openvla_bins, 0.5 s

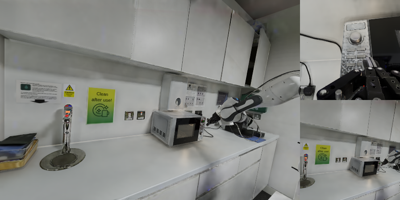R 531 227 1086, -30 68 67, -94 -8 -35, 0. Camera 462, 11 -99 -9

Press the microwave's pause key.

120 168 151 128 128 128 0
